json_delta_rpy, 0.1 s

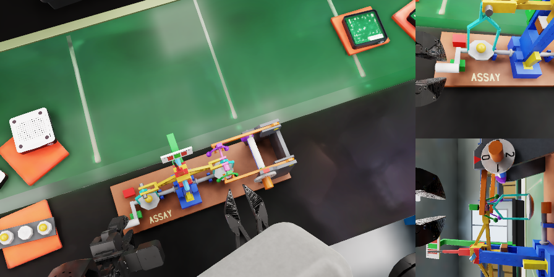R 288 -78 203, 99 1 14, -1 100 0, 27. L 317 190 44, 45 -25 -86, -89 -1 -46, 26. Camera 153 38 1142, 28 -9 -96, -32 -95 0

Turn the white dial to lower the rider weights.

{"right": {"grip": 0.30}, "left": {"position": {"x": -7.7, "y": 5.1, "z": 15.0}, "grip": 0.29}}
